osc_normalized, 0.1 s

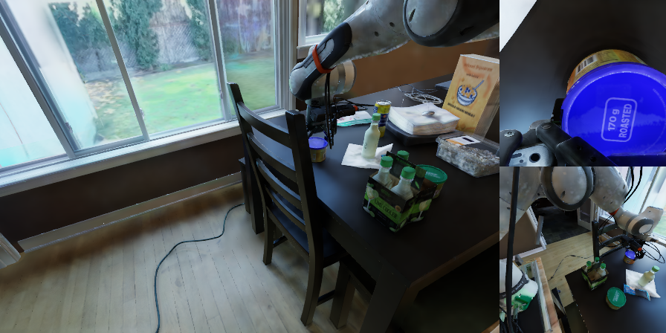R 728 -146 46, -1 0 -100, 20 98 -1, 82. Camera 105 394 494, 77 -33 -54, -44 -89 -8

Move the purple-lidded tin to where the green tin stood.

[0.000, 0.000, 0.000, 0.000, 0.000, 0.000, -0.59]
